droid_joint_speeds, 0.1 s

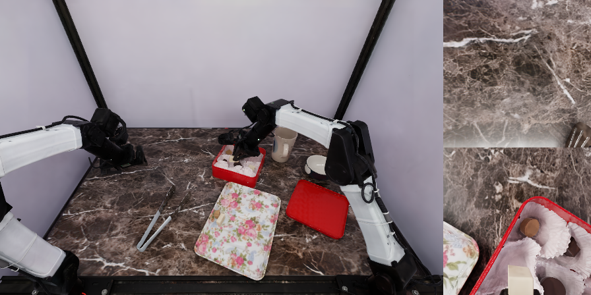R joints 36 135 126 -61 -26 -62, 409 -44 112, 1 54 -84, 99 14 10, 15. L joints -9 86 64 -42 7 -22, 347 322 123, 39 -19 -90, 13 -96 26, 95. Camera -171 11 658, 76 0 -65, 0 -100 0

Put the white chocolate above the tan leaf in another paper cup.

[0.00, 0.31, 0.05, 0.12, 0.03, 0.00, 0.91, 0.00, 0.00, 0.00, 0.00, 0.00, 0.00, 0.00]
